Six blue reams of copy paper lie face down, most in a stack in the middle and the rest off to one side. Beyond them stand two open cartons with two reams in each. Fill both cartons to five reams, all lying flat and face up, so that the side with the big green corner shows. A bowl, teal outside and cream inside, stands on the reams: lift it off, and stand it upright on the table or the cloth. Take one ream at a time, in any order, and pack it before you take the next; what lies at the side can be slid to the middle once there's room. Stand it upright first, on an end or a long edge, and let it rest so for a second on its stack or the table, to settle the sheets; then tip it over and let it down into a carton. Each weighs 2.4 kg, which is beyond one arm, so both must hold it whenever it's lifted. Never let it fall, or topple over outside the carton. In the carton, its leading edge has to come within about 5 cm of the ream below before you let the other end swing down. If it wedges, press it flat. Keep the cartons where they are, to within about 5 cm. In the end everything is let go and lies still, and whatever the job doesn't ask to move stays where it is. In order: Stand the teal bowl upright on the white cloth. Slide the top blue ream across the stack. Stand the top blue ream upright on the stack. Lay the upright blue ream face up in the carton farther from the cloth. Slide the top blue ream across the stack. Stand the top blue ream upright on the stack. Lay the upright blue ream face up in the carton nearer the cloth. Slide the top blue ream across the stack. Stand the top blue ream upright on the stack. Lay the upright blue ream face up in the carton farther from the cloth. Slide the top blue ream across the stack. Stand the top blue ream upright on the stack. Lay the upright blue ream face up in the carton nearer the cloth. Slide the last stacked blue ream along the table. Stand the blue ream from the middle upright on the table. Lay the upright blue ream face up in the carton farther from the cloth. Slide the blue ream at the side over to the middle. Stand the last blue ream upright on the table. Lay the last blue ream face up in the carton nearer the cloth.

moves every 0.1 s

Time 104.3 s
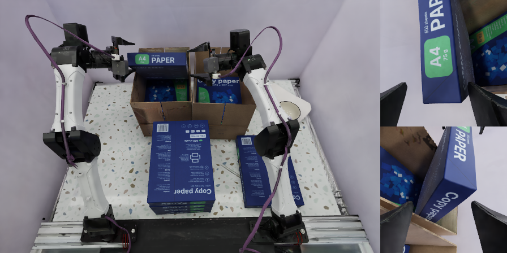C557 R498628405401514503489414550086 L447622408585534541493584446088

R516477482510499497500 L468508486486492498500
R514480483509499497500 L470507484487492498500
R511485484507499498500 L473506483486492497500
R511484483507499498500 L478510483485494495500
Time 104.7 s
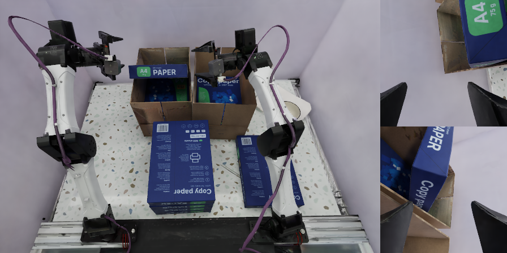C557 R501628404401516503487411544086 L436616410577535554489590457087

R510482484506499498500 L493523476477497491500
R510480485507499498500 L503537475470500489500
R509484485506499498500 L506546474466500488500
R510489486505499498500 L506551474464500487500
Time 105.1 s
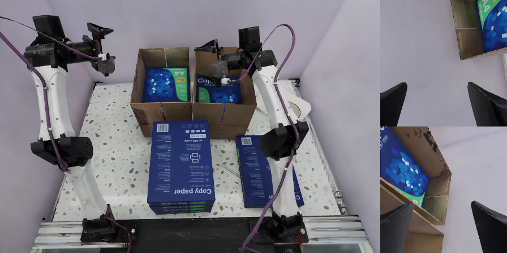C557 R504625402402518504485409538086 L432609409573533560486593466087

R508492488503499498500 L508556474462501486500
R507489488 L509557474461501485500
R504486488 L510556474461501484500
R502485489 L510556474460501484500
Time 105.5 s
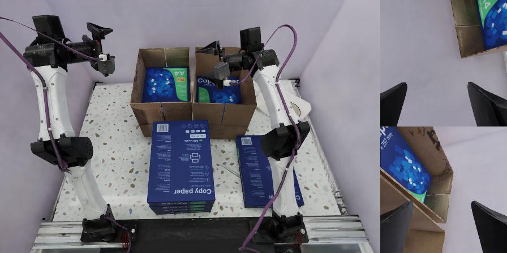C557 R505626401402519504483409537086 L432609409572534560484593467087

R502487491 L510556473460501484500
R502487491 L511556474460502484500
R502486492 L511554475462501484500
R501486493 L510549477465501484500
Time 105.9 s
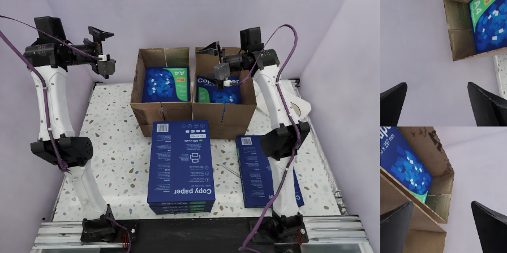C557 R506626400402520503483409538086 L433614407574537557488590457087

R501487494 L509544481469501486500
R501491496 L507528480476501489500
R500496498 L506514482483501492500
L505513485487501495500
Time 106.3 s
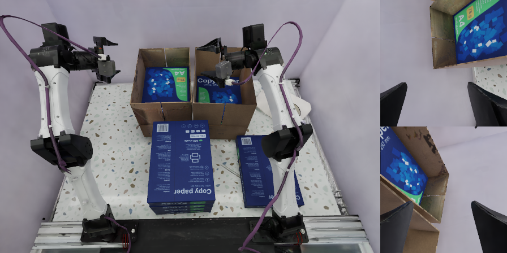C557 R506621398402519504483408535086 L434620405578538550496583444087

R500506502 L503511489490500497500
R500506502 L501511493492500499500
R499506502 L501509495494500500500
R499506502 L500507497497500501500
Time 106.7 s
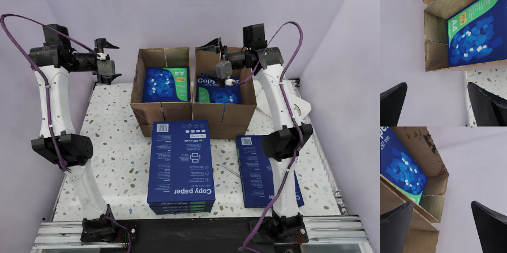C557 R506621399402519504483408535086 L435622402579540547498578437087

R499506502 L500504499
R499506502
R499505502
R499504502 L500494500503500502500
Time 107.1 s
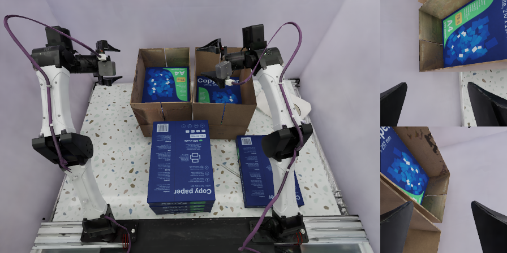C557 R506622399402519504483408536086 L435624402579541546499576435087

R499502501 L500493500504500502500
L500493500503500501500
R499502501 L500493500503500501500
L500494500
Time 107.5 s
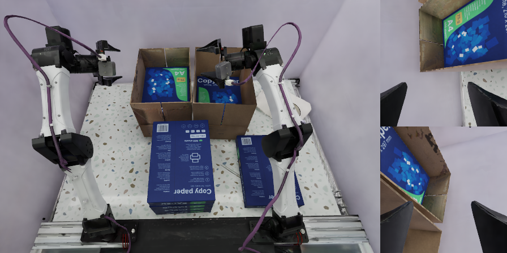C557 R506623399402519504483408536086 L435624402579541546498576436087

L500494500
L499494500
L499494499
L499495499
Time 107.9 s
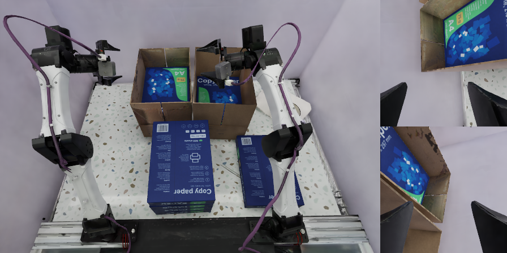C557 R506623399402519504483408536086 L435624402579540546498577436087

L500496499
L500497500
hold
hold
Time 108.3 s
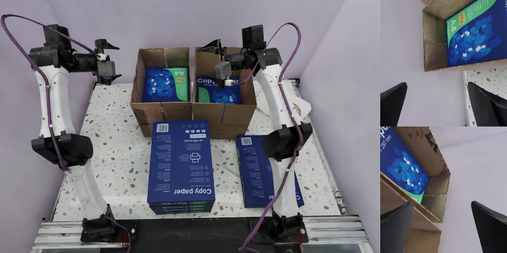C557 R506623399402519504483408536086 L435622402579540547497578438087

L500503500
L500504500
L500504501
L500504500
L500504500
R502497492493503499500 L500508494492498496500
R503494484486506497500 L501512487485496493500
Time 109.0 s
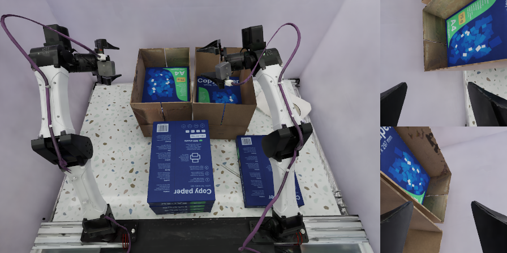C557 R506624399402520503483409538086 L435623402579540546498577436087

R505490475480510496493 L502514481479494489500
R507481469478513495493 L502510478478493488500
R509481465475516495490 L501509477477492486500
R507482465475517495494 L501509477477492485500
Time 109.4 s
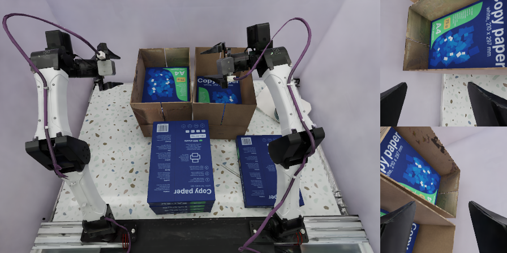C557 R509619390403524509484418554077 L436627395579542544509563422087

R505493467473518495492 L501511477476491484500
R505500471472518495495 L502511477475492483500
R506509475471519495493 L504510477476492483500
R507512477471520495495 L504509477476492482500
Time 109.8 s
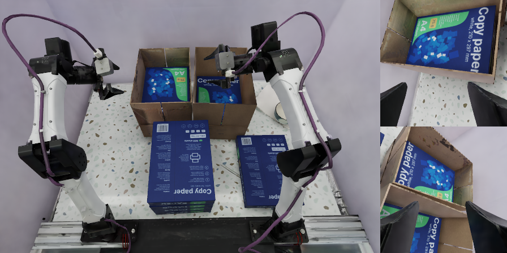C557 R511616381406530515490432572068 L436632388580543542523542412087

R507517478470520495493 L505511475475492482500
R507517477471520496495 L505508475476492482500
R507517478472520496493 L505508476476492482500
R508520478472520496495 L505508475476492481500
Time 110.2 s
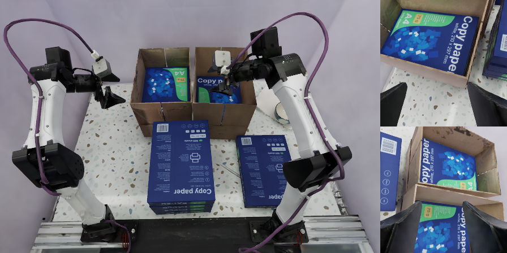C557 R513620373410538521500452588060 L437636381582541540536519408087

R508519480473521496493 L505509476476491481500
R508521479473521496495 L505509476476491481500
R508523479474521496493 L505508476477491482500
R508523480474521496500 L505507477477492482500
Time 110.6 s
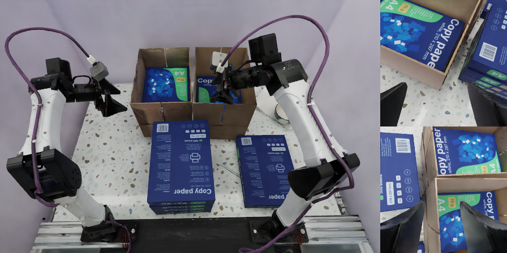C557 R515626367415546524513473596052 L438640373583539540546493411087

R508523480475522496493 L505508477477492481500
R508523481476523496500 L505509477476492481500
R508525480476523496493 L505510476476492481500
R508523481477523496500 L505508476476492481500
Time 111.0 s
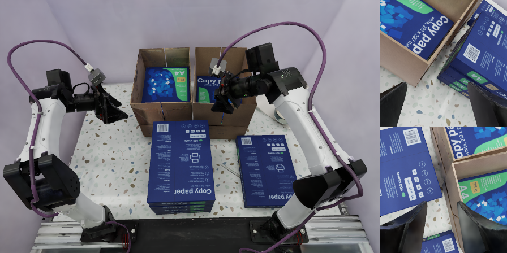C557 R516633360421555527528494596045 L439645365584536540551468420087

R508522483478524496493 L505508477477492481500
R508523483479524496500 L505508477477491481500
R509525482479525496493 L505508478477491481500
R509524482480525496500 L505508478477492481500
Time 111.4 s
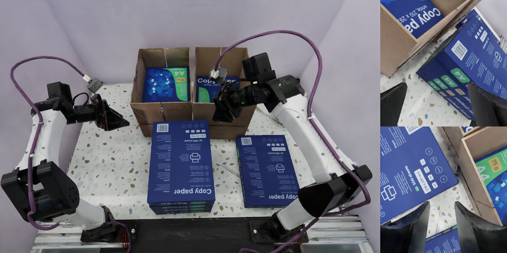C557 R518640353429564528546512588037 L440649358585534541553446435087

R509523483481526496493 L505507479477492481500
R508522484482526496495 L505509480477492480500
R508523485483527496492 L504510480476492480500
R507523487484527496495 L504509480477492480500
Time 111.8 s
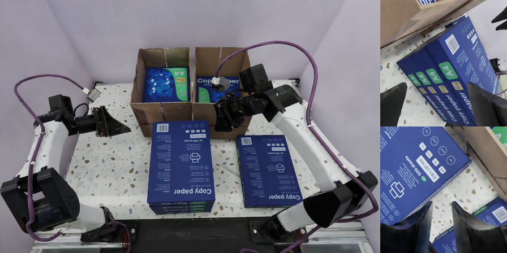C557 R521647346437573528563526573029 L441654351585531542549426454087

R507523488485528495493 L504508482477492480500
R506523490486528495495 L504509482477492480500
R506524492488529495492 L504510484477493480500
R506525493489529495495 L504511486478493480500
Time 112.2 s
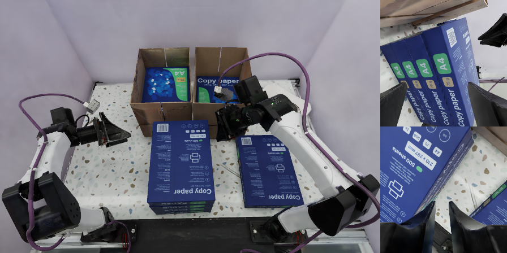C557 R522655340448580528578533553020 L442658345585528544541412475087

R505517499493523496500 L503507491484495484500
R502515505495522497495 L503508495485497485500
R501514509497520497495 L502506499487498486500
R500517508497520497500 L502508500487498486500
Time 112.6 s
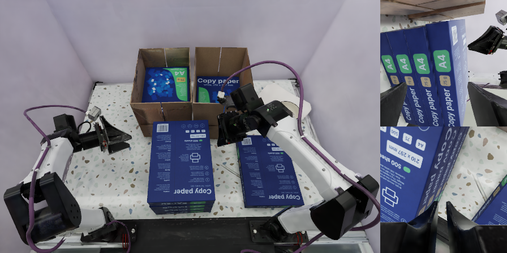C557 R523660338455584529587534536014 L443661343586526545534407489087

R500513507499516497500 L502510499488498487500
R500510509500515497500 L501510500488499488500
R500508510501513497500 L501509501490499489500
R500508510501512497500 L500509502490499489500
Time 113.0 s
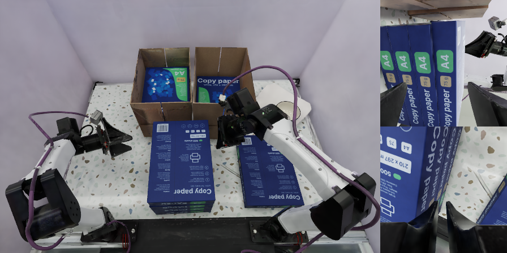C557 R522664338459586530590534525014 L443664343586525545529404497087

R500509509501512497500 L501510501490499488500
R500510509501512497500 L501509500490499488500
R500510509501511497500 L501509500490499489500
R500507509502509497500 L501505500492500490500
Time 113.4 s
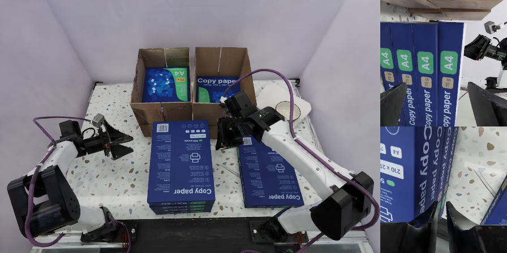C557 R522667338462587531592534518014 L443667343586524545524403504087

R500504509502507497500 L500503500494500492500
R501502509503505497500 L500501500496501492500
R501502508503504497500 L500501499496501493500
R501502508503504497500 L500501499496501493500
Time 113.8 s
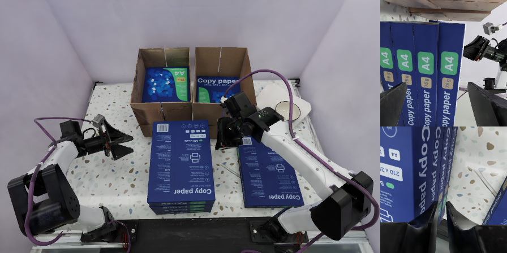C557 R522667338463587532593534516014 L443667343587523545523403506087

R501502508503504497500 L500501499496501493500
R501502507502503497500 L500500499497501494500
R501502506501502498500 L501499499498500496500
R501502504 L501498499
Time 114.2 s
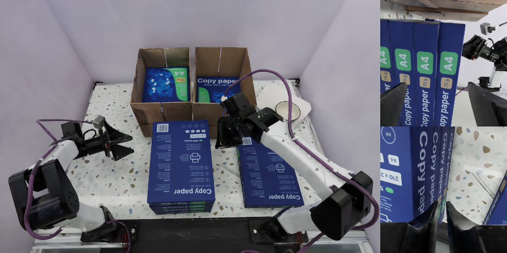C557 R522667340465587535594532514014 L443668344588520544518402509087

R500502503 L501498499
hold
hold
hold
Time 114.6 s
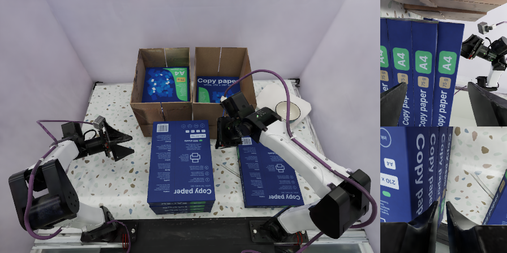C557 R522668340466588534594531514014 L443668343588519543516402510087

R499498500
R499498500
R499498500
R499498500
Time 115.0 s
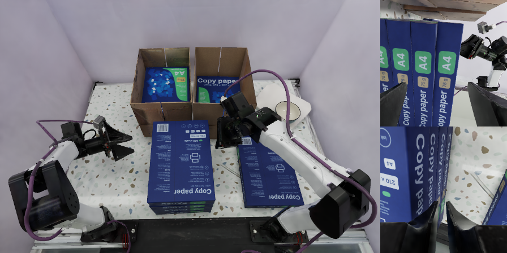C557 R522668340466588534594531514014 L443667343588519544517402508087

R499498500
R499498500
R499498500
R495498502
R490498503
R484496505500499503500
